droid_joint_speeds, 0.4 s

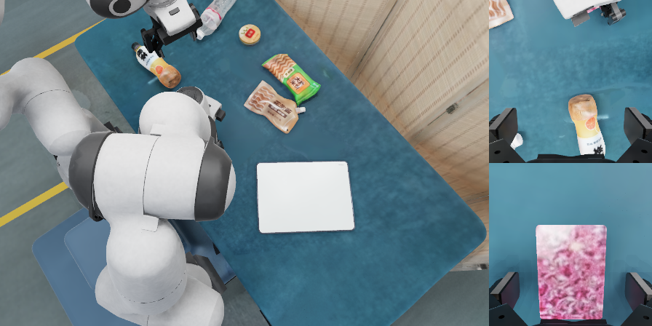R joints 37 20 12 -147 -15 165 -9, 272 96 14, -1 0 -100, 44 -90 0, 85. L joints -1 -41 -1 -153 0 112 45, 331 245 323, 1 1 -100, -100 2 -1, 85. Camera 172 -295 1089, 16 24 -96, 83 -56 0

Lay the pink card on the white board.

[0.00, 0.00, 0.00, 0.00, 0.00, 0.00, 0.00, 0.00, 0.00, 0.00, 0.00, 0.00, 0.00, 0.00, 0.00, 0.00]
